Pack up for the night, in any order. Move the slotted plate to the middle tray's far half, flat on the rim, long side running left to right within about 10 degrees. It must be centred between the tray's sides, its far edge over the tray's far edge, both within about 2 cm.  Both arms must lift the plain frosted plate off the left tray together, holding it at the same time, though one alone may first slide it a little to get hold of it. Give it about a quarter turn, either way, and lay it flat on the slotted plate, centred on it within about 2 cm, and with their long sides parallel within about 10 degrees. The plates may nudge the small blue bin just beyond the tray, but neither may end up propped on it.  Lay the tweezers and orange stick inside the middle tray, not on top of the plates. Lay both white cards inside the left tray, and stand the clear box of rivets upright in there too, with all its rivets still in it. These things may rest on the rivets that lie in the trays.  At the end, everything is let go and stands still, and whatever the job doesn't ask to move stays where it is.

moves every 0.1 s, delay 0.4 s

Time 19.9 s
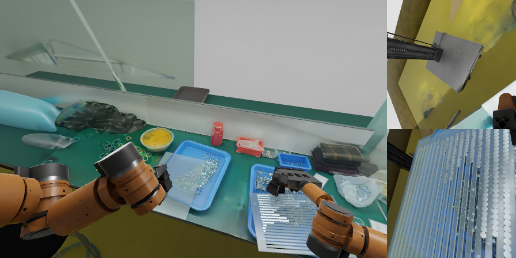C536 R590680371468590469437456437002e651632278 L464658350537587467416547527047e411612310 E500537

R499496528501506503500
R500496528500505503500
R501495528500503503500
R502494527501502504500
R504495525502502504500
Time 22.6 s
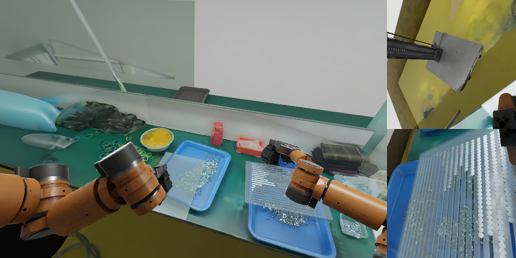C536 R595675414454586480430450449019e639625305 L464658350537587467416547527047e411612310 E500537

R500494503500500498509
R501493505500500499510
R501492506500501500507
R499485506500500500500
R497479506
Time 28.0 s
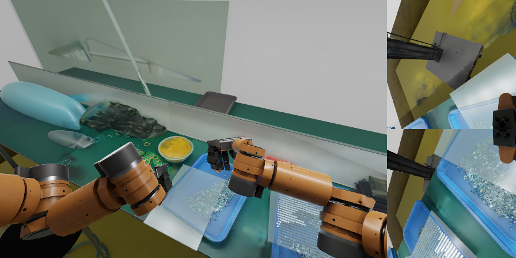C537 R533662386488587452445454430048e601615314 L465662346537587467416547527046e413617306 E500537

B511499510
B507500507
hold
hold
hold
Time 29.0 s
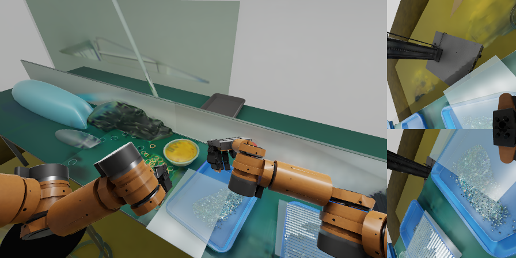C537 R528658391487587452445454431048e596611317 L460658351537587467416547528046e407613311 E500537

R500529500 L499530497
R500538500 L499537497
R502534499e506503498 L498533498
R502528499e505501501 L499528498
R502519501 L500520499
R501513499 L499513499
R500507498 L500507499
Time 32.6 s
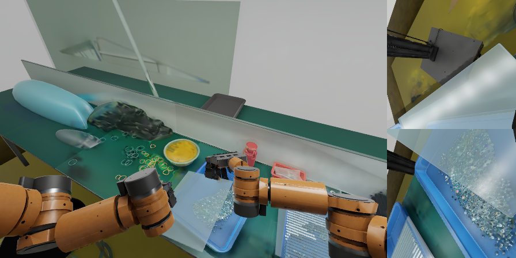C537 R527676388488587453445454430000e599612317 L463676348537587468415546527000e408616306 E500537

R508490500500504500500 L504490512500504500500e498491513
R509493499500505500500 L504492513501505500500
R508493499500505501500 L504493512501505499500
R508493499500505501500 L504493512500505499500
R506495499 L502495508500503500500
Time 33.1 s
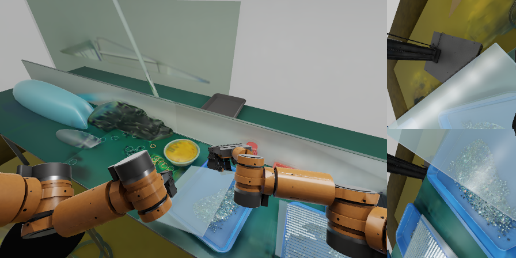C537 R530664388485587453441454433000e601609321 L464664351535587466417546531000e408611312 E500537

R506498499500503500500 L503497509500503500500
R509499499500505500500 L505498512500505500500
R509499498500505500500 L504498513501505500500
R509499498500505500500 L504498513500506500500
R509498498500505501500 L505498513500506500500e494492511
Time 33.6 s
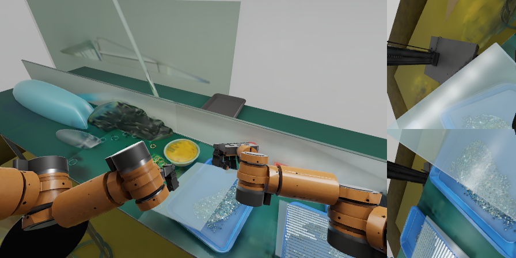C537 R536661388481587455435454439000e603610321 L466661358532587462420546539000e407609316 E500537

R506499499500504501500 L503499509501503499500e496493509
R505499499500504500500 L503498509500503500500
R507499498500505500500e502497503 L505499512500505500500
R508500498500505500500e504498503 L505499513500505500500
R509499498500505500500 L505499513500505500500
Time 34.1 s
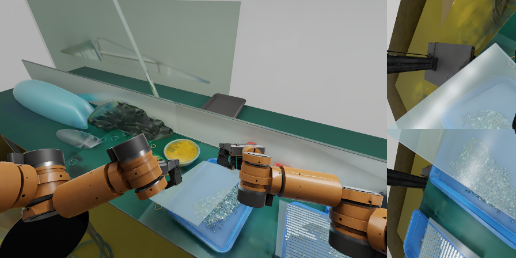C537 R540660387476587457430454446000e604611320 L469661363528587460424546547000e405607320 E500537

R508499498500505500500 L506499513500505499500
R505499499500504500500 L504499510500504500500
R505499498500504501500 L504499509500504500500
R507500498501505500500 L506499511500505500500
R507500498501505500500 L506499513501505500500
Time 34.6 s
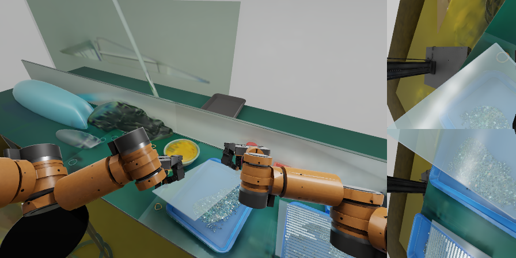C537 R545660386472587459425454453000e605610321 L471660370524587457429546554000e403605322 E500537

R507499497500505501500 L506499513500505499500
R507499497500505500500 L506499512500505499500
R505500498500504500500 L505499510500504500500
R505500498500504501500 L505499509500504500500
R505499498500504500500 L505499509500504500500
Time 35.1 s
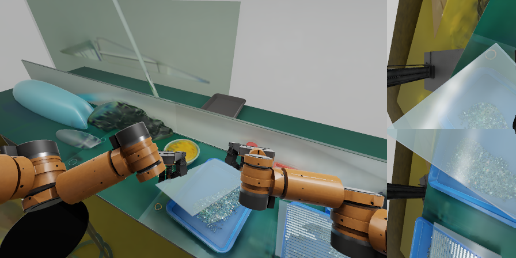C537 R550660384468587463420454461000e605611320 L474660376519587455435546561000e403603324 E500537

R504499499500503500500e501497503 L505499509500503500500
R503500499500503500500e502497504 L505499508500503500500
R504499499500503500500 L504499507500503500500
R503499499 L504499507500503499500
R502500499500502500500 L504500506
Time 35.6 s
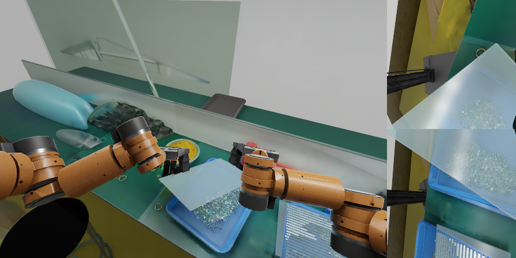C537 R553660383465587465417454467000e605612320 L477660381516587453440546565000e403601326 E500537

R502500499500503500500 L503500505500502500500
R502499499 L503499505
R502499499500502501500 L502499505500501500500
L502499503
L502499502501502500500
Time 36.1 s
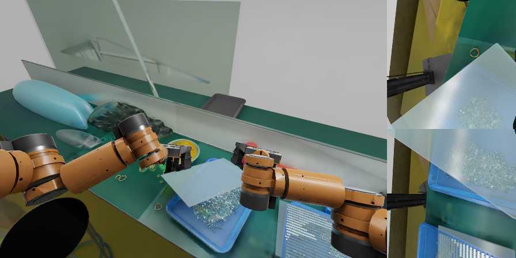C537 R555660383464587467416454472000e605611320 L479660385513587453444546568000e403599327 E500537

R500500500500501500500 L503499503
R501500499 L503500503
R500499499501501500500 L503499502500501500500
R500499500 L502499502
R500500500500501500500e501496504 L502499502500501499500
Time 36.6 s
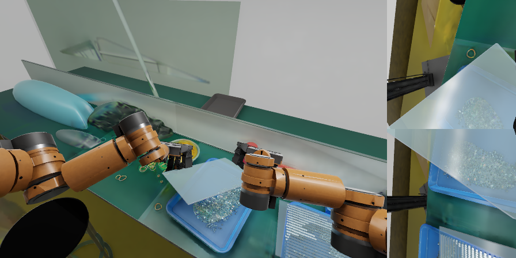C537 R556660382463587468415454474000e605611320 L480660387512587453446545571000e403598327 E500537

R501500499e501496504 L502499502
R501499500500501500500 L502500502
L501500502500501500500
R500499500 L501499502
R501499500500501501500 L502499502500501500500
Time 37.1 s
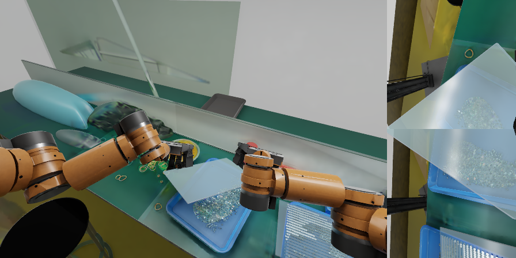C537 R557660382462587469414454476000e605611321 L481660388511587453447546572000e404598327 E500537

L502499502
R501500499 L502499502
R501500499500501500500 L502500502500501500500
L501500502
hold
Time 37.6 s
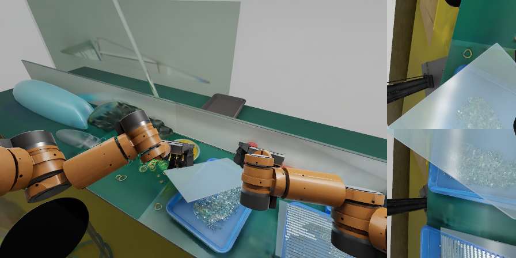C537 R557660382461587469414454477000e605611321 L482660389510587452448545572000e404597327 E500537

hold
hold
hold
hold
hold
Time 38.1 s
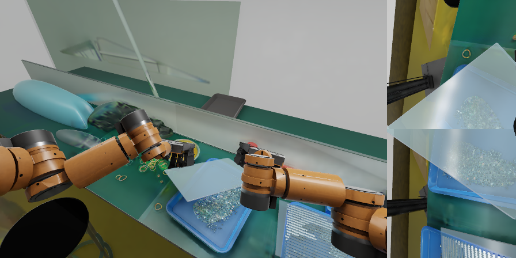C537 R558660382461587469414454478000e606611321 L482660390509587452449545573000e405597328 E500537

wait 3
B502501494
B502502489
B502502483
B503503480
B503503477
B503503476
B503503475
B503503475
B503503475
B503503475
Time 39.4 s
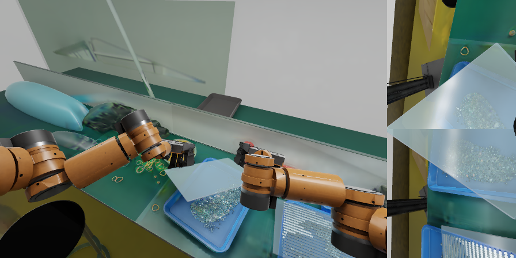C537 R559660381461587470414454479000e606611320 L483660390509587452449545573000e406597329 E500537

B503503475
B503503475
B504503474
B504503474
B504503474
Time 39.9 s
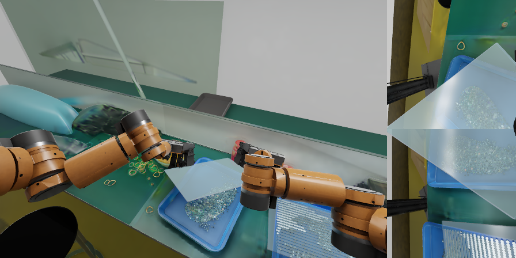C536 R563656379461587470414454479000e610607318 L488656388509587452449545573000e410593326 E500537

B503503474
B503503474
B503503475
B503503475
B503503475
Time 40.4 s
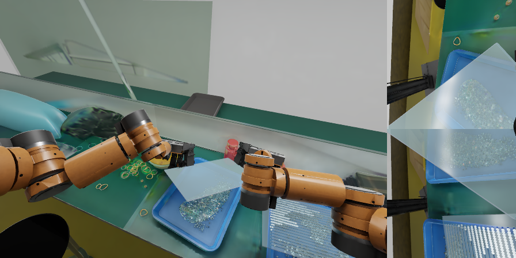C536 R564656379461587470414454479000e610607317 L488656388509587452449545573000e410593326 E500537

B503503475
B503503474
B503503474
B503503474
B503504474
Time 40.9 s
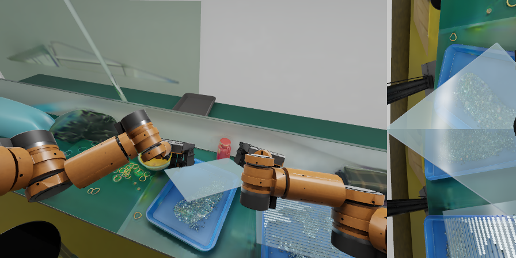C536 R564656379461587470414454479000e610607317 L488656388509587452449545573000e410593326 E500537

B503504474
B503504474
B503503474
B503503475
B503503475
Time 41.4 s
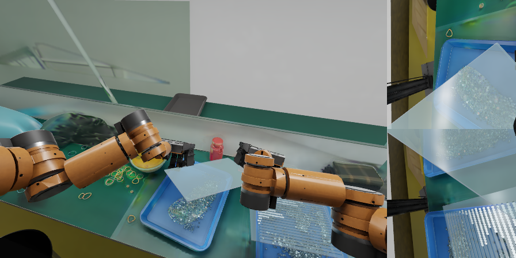C536 R563656379461587470414454478000e610607318 L487656387509587452449545573000e410593326 E500537

B503503474
B503503474
B503504474
B503504474
B503504475
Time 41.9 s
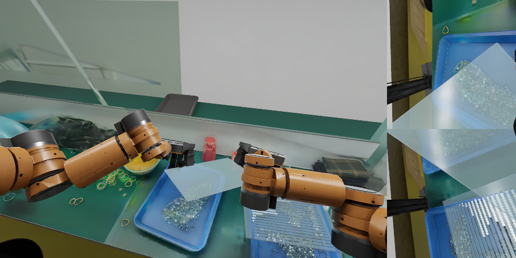C536 R560660378460587470414454480000e606611316 L484660387509587452450545574000e406597326 E500537

B503503475
B503503475
B503503474
B503504474
B503504474
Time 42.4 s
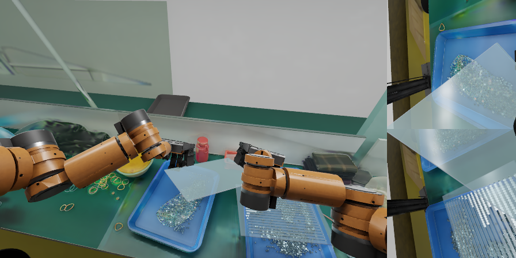C536 R559660378461587470414454479000e606611317 L483660387509587452450545573000e405597326 E500537

B503504474
B503503474
B503503475
B503503474
B503504474
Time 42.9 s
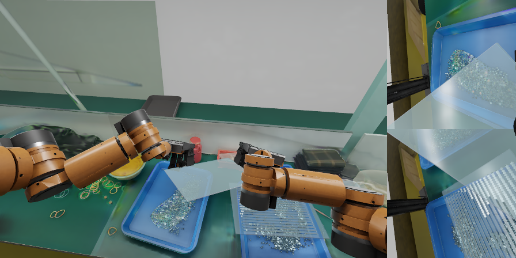C536 R560660378460587470414454480000e606611316 L484660387509587452450545574000e406597326 E500537

B502504474
B502504474
B502504475
B503503475
B503503475
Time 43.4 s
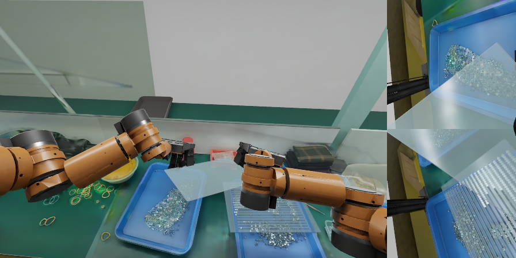C536 R560660378460587470414454480000e606611316 L484660387509587452450545574000e406597326 E500537

B503503475
B503504474
B503504474
B503504474
B502504474
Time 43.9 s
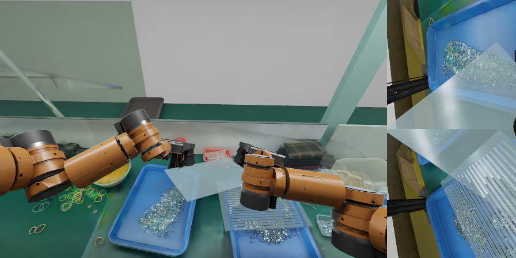C537 R559658374461587469414454478000e607609313 L483658381510587452448545573000e406595319 E500537

B502504474
B502504474
B503504475
B503503475
B503503475
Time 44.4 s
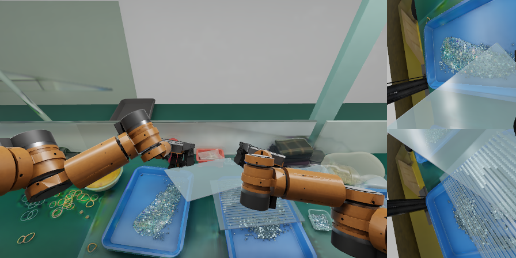C537 R559658374461587469414454478000e607609313 L483658381510587452448545573000e406595319 E500537

B502504475
B502504474
B502504474
B502504474
B503504474
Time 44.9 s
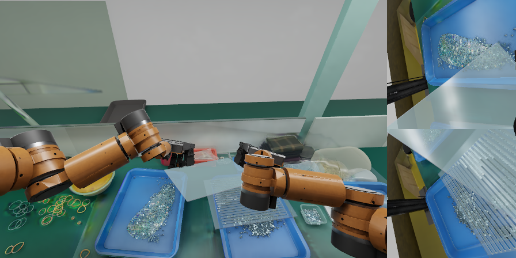C536 R561660380461587469414454478000e608611318 L485660387509587452449545573000e408597326 E500537

B503504474
B503504474
B502504474
B502504475
B502503475
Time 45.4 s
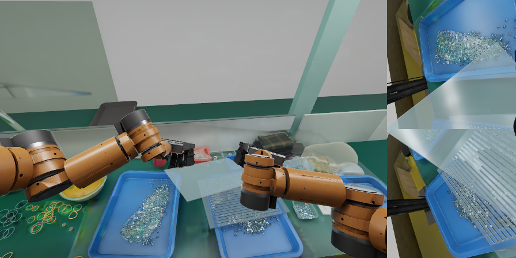C536 R561660379461587470414454479000e609611318 L486660388509587452449545573000e408597326 E500537

B502503474
B502504474
B502504474
B502504474
B502504474
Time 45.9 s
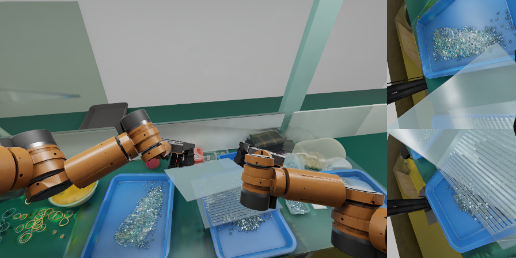C536 R561660380461587469414454478000e608611318 L485660387509587452449545573000e408597326 E500537

B503504475
B503504475
B502504475
B502504474
B502504474
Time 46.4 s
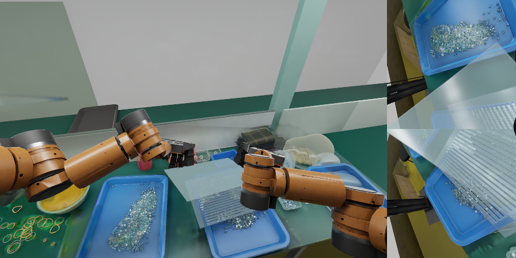C536 R561660379461587470414454479000e609611318 L486660388509587452449545573000e408597326 E500537

B502504474
B502504474
B502504474
B502504475
B502503480
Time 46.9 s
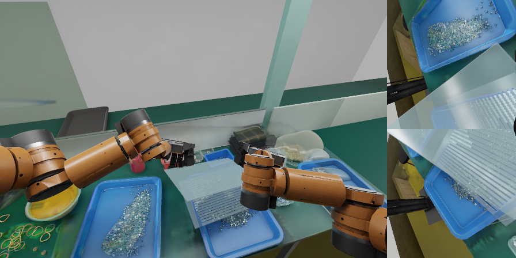C536 R565662377461587470414454479000e613613316 L490662385509587452449545573000e412599324 E500537

B501503486
B501502491
B501502494
hold
hold
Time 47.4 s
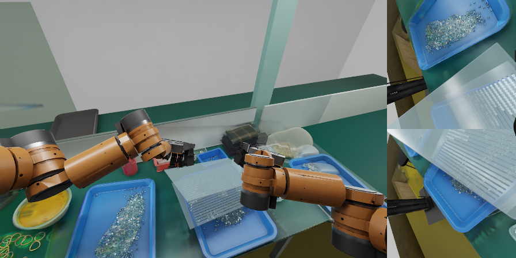C536 R564662378461587469414454478000e612613317 L489662385509587452449545573000e411599323 E500537

hold
hold
hold
R502504498500503500500 L503503504500503499500
R503508497500505500500 L505507508500505499500
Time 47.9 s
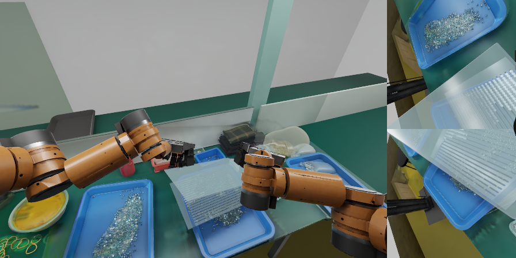C536 R564662378461587469414454478000e612613317 L488662385510587452448545573000e411599323 E500537

R501510498 L502510505
R501511499 L501510502
R501510499500501500500 L501510501
R501509499 L501509500500501500500
R500507499 L500507500
R500506500 L500507500
R500507500 L500507500
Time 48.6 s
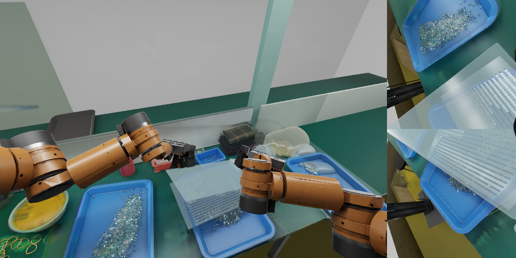C536 R565666377459587471413453482000e611614315 L489666388508587452452546575000e411599322 E500537

R500507500 L500506500
R501506500 L500506500
R501505499e502497503 L500505499
R500504499e501496504 L500504499
R500503501 L501504500
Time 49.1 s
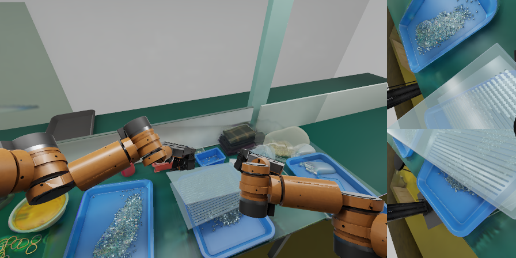C536 R565670377459587471413453482000e611615314 L489670388508587452453546575000e412600322 E500537

R499503501 L502504500
R499503500 L501503500
R499503500 L501503500
R500503500 L501503500
R500502500 L500502499
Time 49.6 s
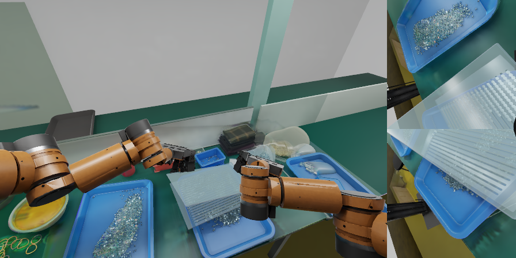C536 R565673377460587471413454482000e612615315 L489673388508587452452546575000e413600321 E500537

R500502500 L500502499
R500503500 L500502500
R501502500 L500502500
R501502500 L500502500
R500502500e500496504 L500502500499501499500
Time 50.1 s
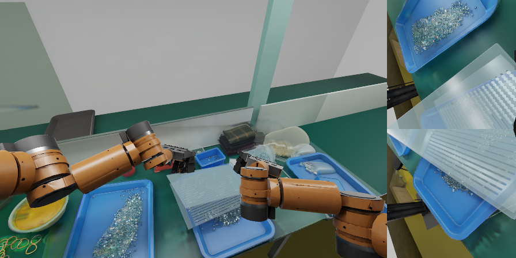C536 R565674377460587471413454482000e612615314 L489674388507587452452546575000e413601320 E500537

R500502500e500496504 L500502500
R501502501 L500502500
R500502500 L500502500
R500502500 L500503500
R501502500 L500502499
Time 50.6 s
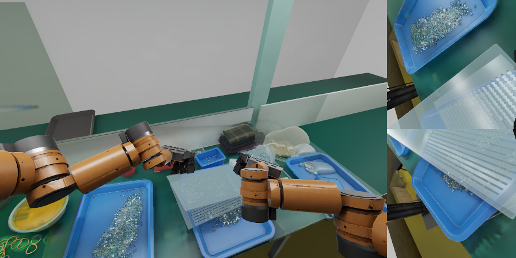C536 R565676377459587471413453482000e612615315 L489675388508587451454547575000e413601320 E500537

hold
hold
R499500500
hold
hold
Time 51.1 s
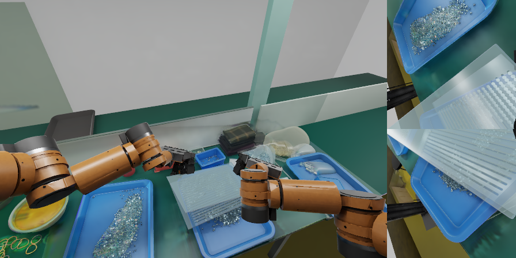C536 R565676377459587472413453482000e612615315 L489676388508587451454547575000e413601320 E500537

hold
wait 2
R500502500500501500514 L500502500500500500514
R500503500500501500514 L500503500500500500514
R500501499500500499523 L501500500500500500523
R500499499500500499512 L501498500500500500513
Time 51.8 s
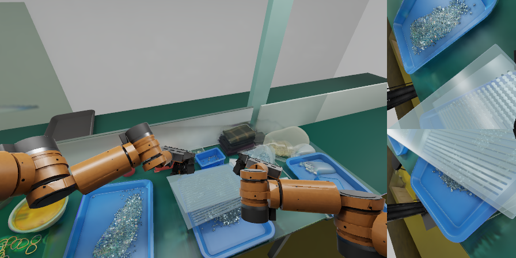C536 R565676377459587472413454482000e612615315 L489676388508587451454547575000e413601320 E500537

R500496500500500500513 L500496501500500500513
R501494501500500500509 L500494501500500500509
R502494502500500500514 L500494502500500500513
R503494501500500500511 L499494503500500500510
R505493502500500500515 L498493505500499500514
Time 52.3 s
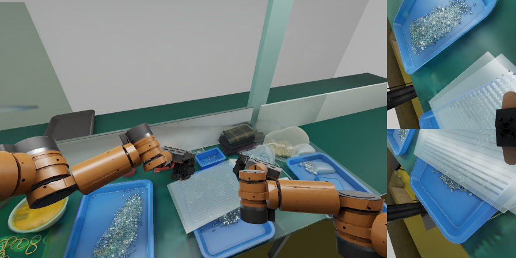C536 R565676377460587472413454483034e611615315 L489676388508587451453547575036e413601320 E500537

R506493503500500500511 L498492507500499500510
R507492503500500500513 L497491507500500499512
R508492503500500500509 L497491507501500499510
R505490503 L498487506
R502488502 L499482504
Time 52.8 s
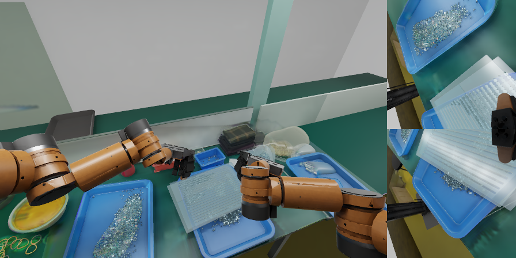C536 R566673377460587472413454482060e613614316 L489673389508587451453547575060e412600321 E500537

R502480501 L485474498501506498495
R503472501 L472468494502512497495
R502478502 L454483488504519495491
R501485502 L442494481505525493492
R501492500 L438500480504523495493
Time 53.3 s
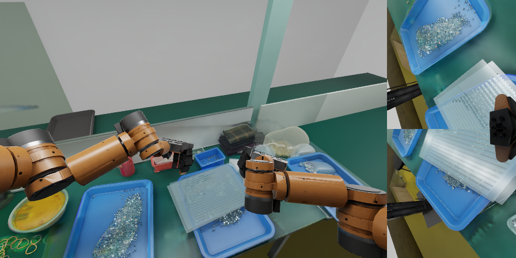C536 R570666378460587472413454483071e615612318 L486663391507587451458547578067e401598325 E500537

R500498500 L443499481504521495492
L459500487503515496500
L473501494502508498500
Re498504496 L488500497501504499500e486480501
Re498504496 L497501500e497487504
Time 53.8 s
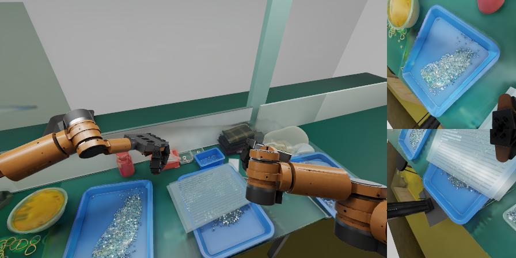C536 R570658379460587472413454482071e615610320 L458657381498591458500542591048e359596329 E500537

L500499501
L500499500
hold
hold
hold
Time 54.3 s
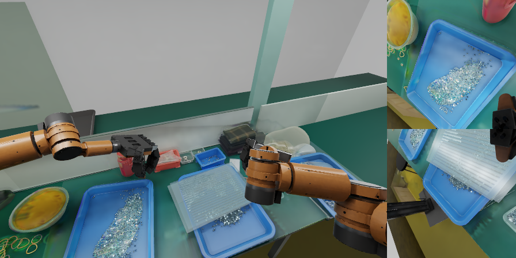C536 R570658379460587472413454482071e615610320 L452657379496592460508540591049e345588327 E500537

hold
hold
B496504505
B491506509
B487508514
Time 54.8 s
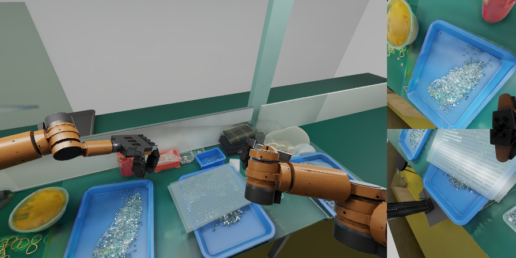C536 R570658379460587472413454482071e615611320 L452657379496592460508540591049e345588327 E500537

B484510515
B482511518
B481511520
B481511520
B481511521
B481510521
B481510521
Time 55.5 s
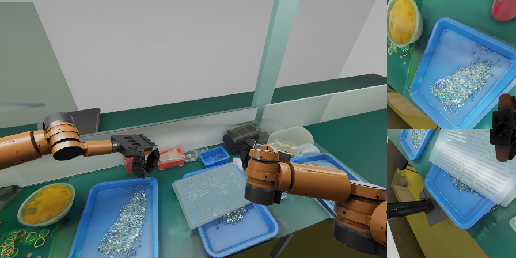C536 R565657381460587472413454482071e610609322 L447656381496592460508540591049e341586329 E500537

B481510521
B481511521
B481511521
B481511521
B481511521
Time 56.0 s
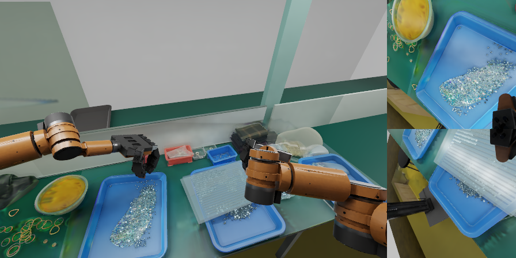C536 R565656382460587471413454482071e611609323 L447655381496592460508540591049e341586329 E500537

B481511521
B481511521
B481511521
B481510521
B481510521
